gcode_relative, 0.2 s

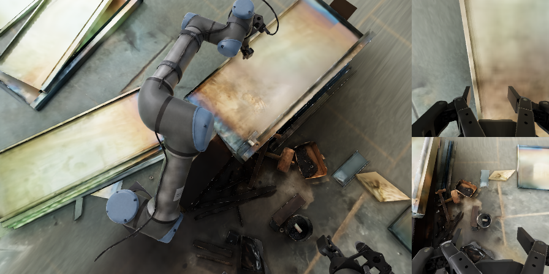R 370 -309 605, 47 2 -89, 2 -100 -1, 88. L 788 403 300, 9 -2 -100, -17 -98 1, 62. Camera 165 15 1511, 19 18 -97, 70 -72 0

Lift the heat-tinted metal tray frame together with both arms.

T2 G91 G1 X6.9 Y16.1 Z-2.6 A0.3 B0.0 C4.4 S62.2
